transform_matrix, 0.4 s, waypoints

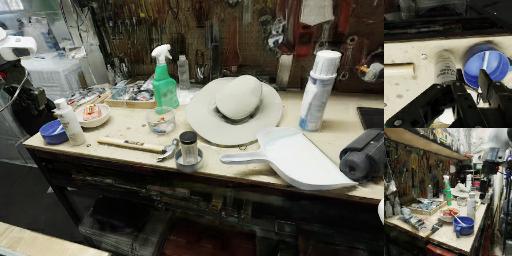R 357 5 164, 19 6 -98, 6 100 8, 26. Camera -53 -614 453, 79 26 -56, 27 -96 -6
matrix: -0.980 0.056 0.190 0.357 0.069 0.996 0.063 0.005 -0.186 0.075 -0.980 0.164; gripper: 0.026

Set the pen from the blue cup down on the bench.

matrix: -0.927 0.273 0.258 0.407 0.234 0.957 -0.173 0.077 -0.294 -0.100 -0.951 0.145
